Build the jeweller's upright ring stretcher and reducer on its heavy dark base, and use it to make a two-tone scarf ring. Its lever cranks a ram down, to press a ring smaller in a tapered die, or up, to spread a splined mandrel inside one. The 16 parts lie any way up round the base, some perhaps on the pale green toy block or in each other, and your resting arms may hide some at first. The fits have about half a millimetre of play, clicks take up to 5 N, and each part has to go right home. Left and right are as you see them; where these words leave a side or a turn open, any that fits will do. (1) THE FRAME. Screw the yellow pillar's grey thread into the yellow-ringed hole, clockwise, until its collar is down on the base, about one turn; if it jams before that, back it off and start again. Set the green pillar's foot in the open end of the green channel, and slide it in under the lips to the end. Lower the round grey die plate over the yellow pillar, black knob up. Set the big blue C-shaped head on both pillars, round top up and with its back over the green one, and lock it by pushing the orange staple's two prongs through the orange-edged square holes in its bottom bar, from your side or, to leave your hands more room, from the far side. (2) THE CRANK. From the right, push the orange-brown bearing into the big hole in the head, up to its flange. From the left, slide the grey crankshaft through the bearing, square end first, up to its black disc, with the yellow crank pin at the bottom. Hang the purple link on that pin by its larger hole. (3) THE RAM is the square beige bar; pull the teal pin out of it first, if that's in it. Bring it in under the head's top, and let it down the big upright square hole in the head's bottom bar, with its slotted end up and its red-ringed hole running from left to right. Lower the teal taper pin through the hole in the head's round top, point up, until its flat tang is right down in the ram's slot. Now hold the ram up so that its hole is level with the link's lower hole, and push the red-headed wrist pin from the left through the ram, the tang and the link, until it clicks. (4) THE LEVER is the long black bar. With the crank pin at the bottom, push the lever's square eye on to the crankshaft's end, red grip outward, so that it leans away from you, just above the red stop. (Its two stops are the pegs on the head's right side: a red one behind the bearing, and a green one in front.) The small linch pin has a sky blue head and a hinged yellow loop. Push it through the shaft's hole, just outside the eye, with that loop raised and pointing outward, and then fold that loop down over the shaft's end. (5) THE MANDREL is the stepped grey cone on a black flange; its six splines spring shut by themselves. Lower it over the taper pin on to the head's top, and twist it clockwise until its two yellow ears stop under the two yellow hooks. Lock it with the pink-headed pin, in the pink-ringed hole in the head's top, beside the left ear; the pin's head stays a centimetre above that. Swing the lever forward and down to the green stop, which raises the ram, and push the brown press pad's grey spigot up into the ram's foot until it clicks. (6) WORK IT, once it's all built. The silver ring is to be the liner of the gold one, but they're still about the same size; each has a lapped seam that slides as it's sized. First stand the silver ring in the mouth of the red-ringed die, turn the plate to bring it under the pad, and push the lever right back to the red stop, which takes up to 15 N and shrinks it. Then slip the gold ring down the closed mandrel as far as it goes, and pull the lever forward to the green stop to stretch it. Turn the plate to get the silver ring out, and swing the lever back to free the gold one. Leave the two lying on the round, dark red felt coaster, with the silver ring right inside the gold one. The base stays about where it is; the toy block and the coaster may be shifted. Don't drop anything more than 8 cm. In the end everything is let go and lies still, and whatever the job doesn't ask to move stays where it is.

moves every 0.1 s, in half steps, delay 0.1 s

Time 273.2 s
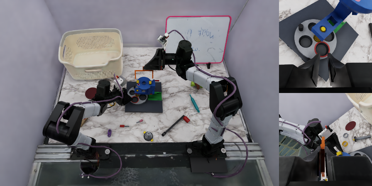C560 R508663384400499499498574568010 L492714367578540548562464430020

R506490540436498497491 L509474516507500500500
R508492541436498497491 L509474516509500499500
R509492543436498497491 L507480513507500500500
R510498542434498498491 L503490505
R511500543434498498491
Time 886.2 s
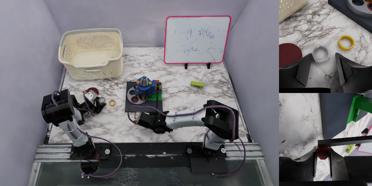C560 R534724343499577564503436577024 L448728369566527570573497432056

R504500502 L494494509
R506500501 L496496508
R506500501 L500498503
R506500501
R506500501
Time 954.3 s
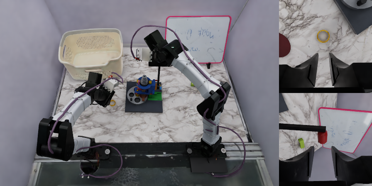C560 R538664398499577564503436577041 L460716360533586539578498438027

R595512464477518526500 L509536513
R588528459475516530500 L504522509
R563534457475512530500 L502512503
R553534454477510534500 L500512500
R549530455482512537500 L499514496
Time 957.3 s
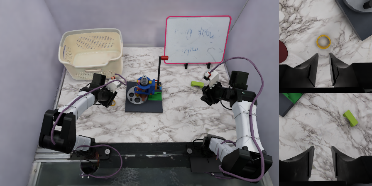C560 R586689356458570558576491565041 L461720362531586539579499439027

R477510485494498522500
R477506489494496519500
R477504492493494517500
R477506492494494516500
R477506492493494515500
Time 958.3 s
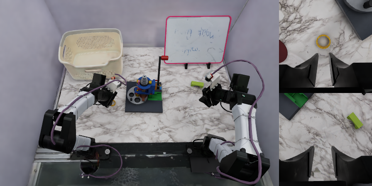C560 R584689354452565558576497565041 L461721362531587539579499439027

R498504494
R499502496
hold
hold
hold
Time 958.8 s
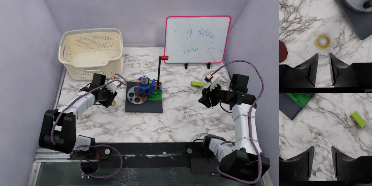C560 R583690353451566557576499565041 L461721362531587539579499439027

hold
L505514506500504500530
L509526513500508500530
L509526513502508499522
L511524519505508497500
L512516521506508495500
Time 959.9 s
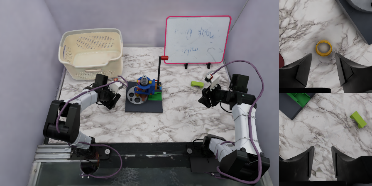C560 R583690353451566557576499565041 L462728364533588535575498434056

L514514512505502497500
L511510509
L509506509
L506502508
L505502506
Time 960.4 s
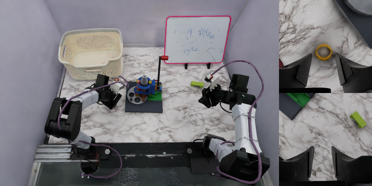C560 R583690353451566557576499565041 L463729365534587536574499433056

L505502504
L505500504
L504500502
L504500502
hold
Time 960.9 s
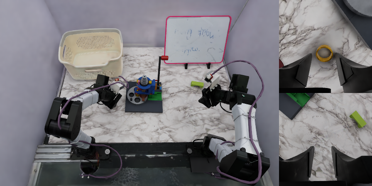C560 R583690353452566557576499565041 L463730366534587537574499433056

hold
L502500499499500498495
L500500497499500498495
L500502497500500500495
L499502498500498500495
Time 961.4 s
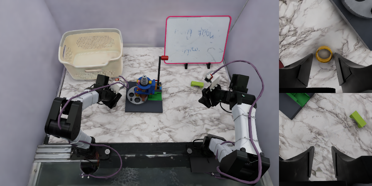C560 R583690353452566557576499565041 L464730366535586537574499432052

L499500498500498500495
L498498501500498500495
L500498503500500500495
L500498503501500502495
L500498503501500502495
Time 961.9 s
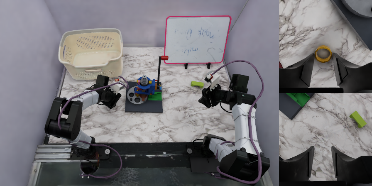C560 R583690353452566557576499565041 L464730365535586536574498433043

L500498503501500502495
L500498503501500502495
L498498504501500502495
L498498504501500502495
L498498504501500502495
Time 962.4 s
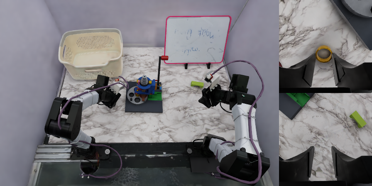C560 R583690353452566557576499565041 L464730365535586536574498433038

L498498504501500502495
L498498504501500502508
L500498503
L500498503
L500498503
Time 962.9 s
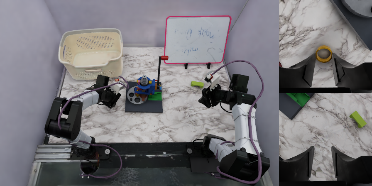C560 R583690353452566557576499565041 L464730365535586537574499433038

L500498503
L497498502
L497498502
L498498501
L498498501
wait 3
L497476502
L497454502
L498454501
L503462500
L502480496
L501494492
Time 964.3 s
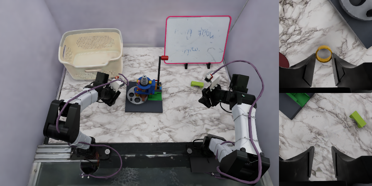C560 R583690353452566557576499565041 L463725366534586537574500433038

L502494496
L503492498
L504492499
L504492502
L504492502
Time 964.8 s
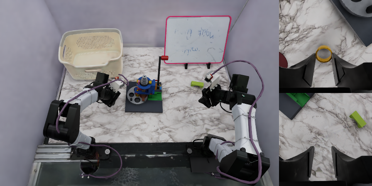C560 R583690353452566557576499565041 L463725365533587536574500433038

L504494502
L504496502
L504498502
hold
hold
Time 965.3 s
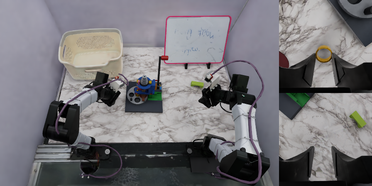C560 R583690353452566557576499565041 L464724366534586537574500432038

hold
hold
hold
L512482516
L525462531
L545432556
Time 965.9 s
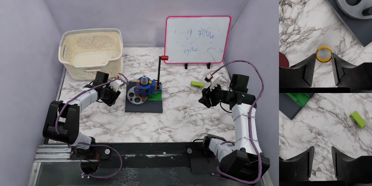C560 R583690353452566557576499565041 L465721368535586538573500432038

L558418564496500501500
L566414554490500503500
L563416543486496505500
L561418527483494507500
L562420517481494508500
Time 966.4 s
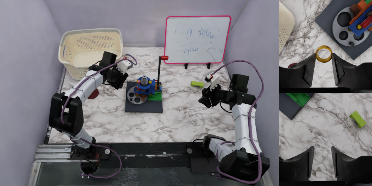C560 R583690353452566557576499565041 L479698385540582541570501429038

L550438504481492511500
L537456493481492511500
L526472484482490513500
L522476486484490512500
L527472486485492510500
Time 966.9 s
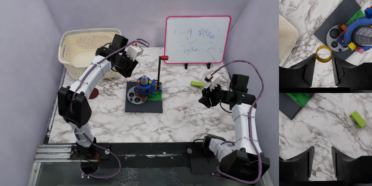C560 R583690353452566557576499565041 L490682388540584538569500428038

L531468485489492508500
L532468482489494508500
L530468481490494510500
L526480481490492510500
L521494478490492510500
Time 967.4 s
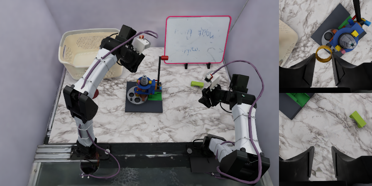C560 R583690353452566557576499565041 L498670387541583537568499427038

L517506476488492511500
L516506478490492510500
L518502484493492507500
L521502485493492507500
L521500485493492507500
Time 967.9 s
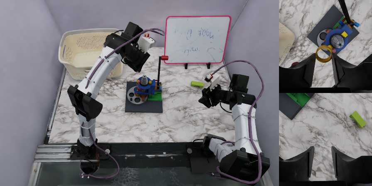C560 R583690353452566557576499565041 L503667383540585535568498427038

L522500486496494508500
L519514486494494509500
L514524485494492509500
L513532488494492509500
L513534491496492508500
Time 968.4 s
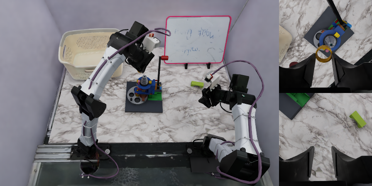C560 R583690353452566557576499565041 L507664380540585534568498426038

L513538491496492508500
L514536492497492507500
L518526494502492503500
L519516496506494501500
L513510498506494501500
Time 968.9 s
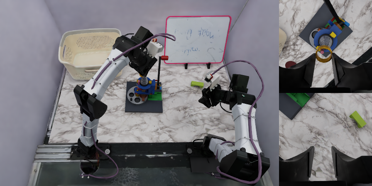C560 R583690353452566557576499565041 L510670377537588530568497426038

L507508503507492500500
L501510504507492500500
L498516504506492501500
L501516504506494501500
L502512506507494500500
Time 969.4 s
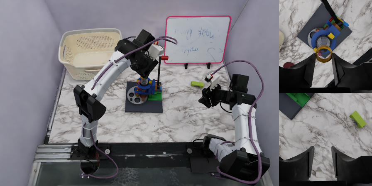C560 R583690353452566557576499565041 L511673376537588530568497426038

L502508506507494500500
L501502504507494500500
L501498504507494500500
L500500503506494501500
L498502501504494502500
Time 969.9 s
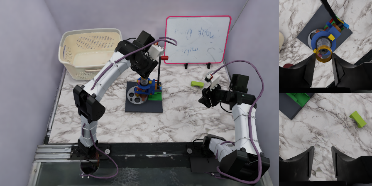C560 R583690353452566557576499565041 L511673377538587532568497427038

L498500501503494500500
hold
hold
hold
hold
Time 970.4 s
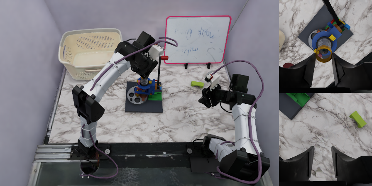C560 R583690353452566557576499565041 L511673377537587534570499428038

hold
hold
L500510500
L503516500
L504522502500502500500
L505520504502504499500
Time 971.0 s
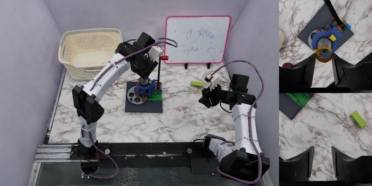C560 R583690353452566557576499565041 L511676377536587533570498429038

L506516505
L508514504503506498500
L507508503503506498500
L507504503
L506500501
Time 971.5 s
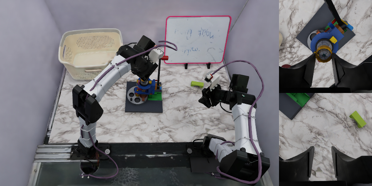C560 R583690353452566557576499565041 L511679377536587534570498429038

L504502502
L504504502
L504504502
L500502503
L495500503500504500500
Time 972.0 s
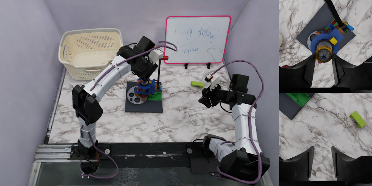C560 R583690353452566557576499565041 L511680378536587534570498429038

L498500501
L504498495
L505498494
L505500494
L503500498
L504500499
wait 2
L503506500
L503510500
L500516503
L498518504
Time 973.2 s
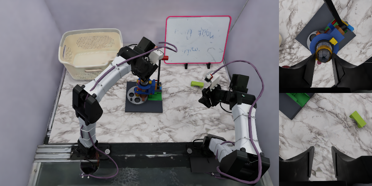C560 R583690353452566557576499565041 L511682377536587533570498428038

L498510504
L500504503
L501504502
L501506502
L500506500
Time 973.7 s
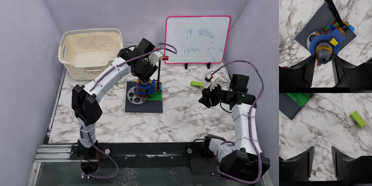C560 R583690353452566557576499565041 L512682377537587534570499428038

L501506502
L502506499
L502506499
L502504499
L500504500
L500504500
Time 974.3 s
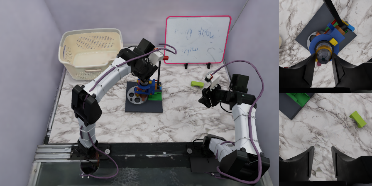C560 R583690353452566557576499565041 L512682377537586534568499427038

L500504500
L500504500
L500504500
L500504500500498500518
L500504500500498500518
L500504500500498500514
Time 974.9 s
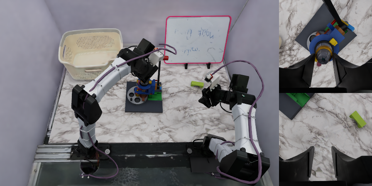C560 R583690353452566557576499565041 L512683377537587533568499427055

hold
hold
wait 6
R503486515501496492500 L493482493
R508470531502494482500 L486468488
R512448551506492471500 L481456484
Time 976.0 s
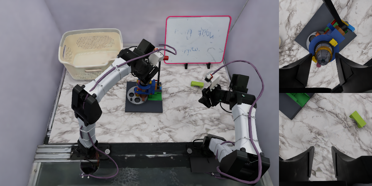C560 R583689355452567557575498566041 L512683377537587533568499427056

R517434564509490461500 L478446479
R518440556509492461500 L479440481
R517434562510494456500 L470430479
R516426570511494450500 L460424475
R511424573513494449500 L436436482500498497500
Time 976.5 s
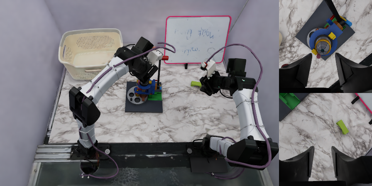C560 R584678368462573557567480571041 L509676374537587533568499427056

R510428572514496451500 L411452490
R512438558512498455500 L400470495499498496500
R499446557510496456500 L398492492498500497500
R486452559509494457500 L405510487496504498500
R478460558507494458500 L413514489497506495500
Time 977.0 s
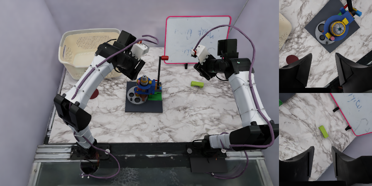C560 R580666382476576561555459573041 L491670374538585537573497432056

R477474546506494464500 L417512488500506493500
R481482536505496469500 L420510488506506491500
R481486526503498473500 L426508486507508490500
R479486525504496475500 L427510484510508490500
R474486529504496478500 L428512482512506489500
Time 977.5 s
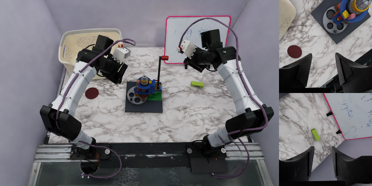C560 R573665390484578560543451576041 L473673371539584538576494435056

R474488526504494478500 L430518479510506490500
R471488525505494479500 L434522473512506489500
R469490522505494479500 L437522471513508488500
R468490518505494479500 L441526469515508490500
R467488519505494479500 L446528465517506490500
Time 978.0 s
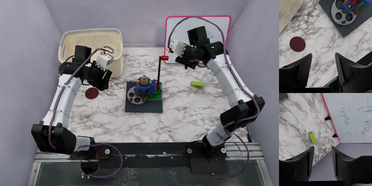C560 R565666395487580559533448578041 L456678364541580544579493439056

R467490519506496478500 L449532463520506490500
R468488521508496480500 L453536462520506490500
R467492516508496480500 L456540463523506491500
R466490514508494480500 L460544462525506490500
R466490514508494480500 L466548460526506491500
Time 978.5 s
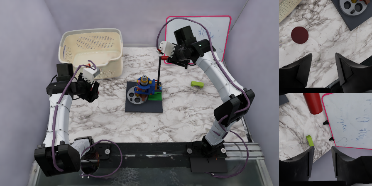C560 R556667398491580559524444580041 L444687355541574554583496444056

R456490514508494480500 L484528477520508493500
R450492516508492477500 L501508494516514496500
R467490512508496480500 L511494509509516496500
R469492508508496480500 L510498510506512495500
R476490505509498481500 L507502507501508494500
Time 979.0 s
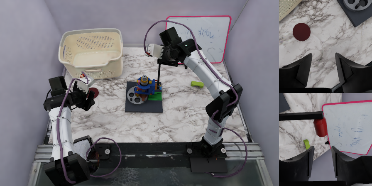C560 R545669400494580559513442580041 L441690351541568560582501443056

R474486504510498483500 L506502505501508494500
R481488504508498487500 L507502503499506496500
R485488503508498487500 L504502502
R491486504508500487500
R488484504508500487500
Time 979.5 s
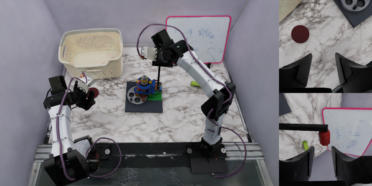C560 R540670401496579561508440579041 L442691352545567559580498440056

R485486503506498488500
R487488502506498488500
R490488503506500488500
R490488503507500490500
R494486502507500490500
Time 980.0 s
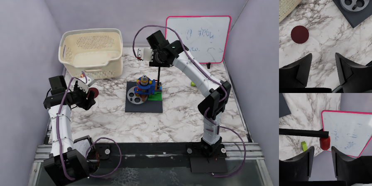C560 R536671401497579561504439579041 L442690352545567559580498440056

R501486502506502491500
R507484503507502493500
R507484503507502493500
R507484503505502494500
R506484501505502494500
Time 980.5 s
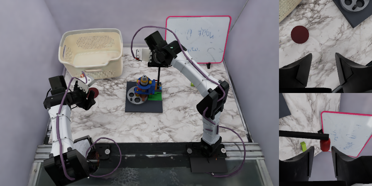C560 R535671401498579562502438579041 L442690352545567559580498440056

R506486501506502495500
R503490500
R502496499
hold
hold
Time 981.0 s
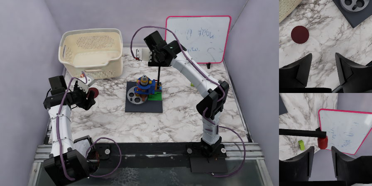C560 R536669401501577564501436577041 L442690352545567559580499440056

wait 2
R503508508
R505516514
R507520517498502501500
R509516516
R507514517
